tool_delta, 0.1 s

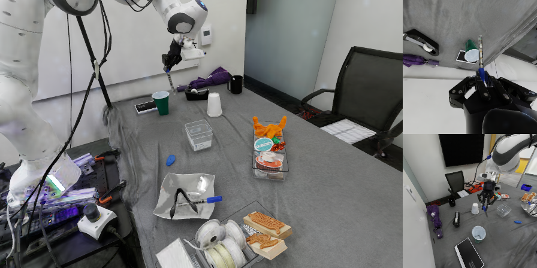R -193 327 1073, -54 79 28, -63 -17 -76, 17. Camera 608, -4 57 82, 100 7 0

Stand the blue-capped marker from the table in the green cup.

R430509533506485481483
